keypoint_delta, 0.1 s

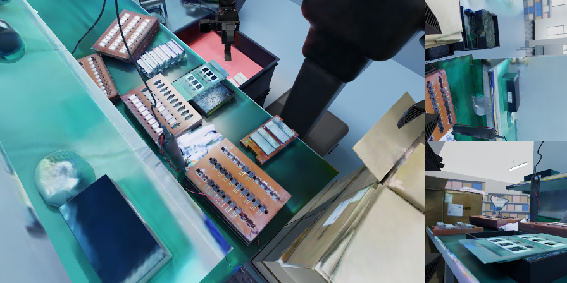R 64 670 750, 3 -1 -100, -3 100 -1, 94. L 380 401 186, -88 27 -40, -42 1 91, 94. Camera 757, -1 89 46, 100 1 0

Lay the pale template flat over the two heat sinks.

R499505506490504497497504501
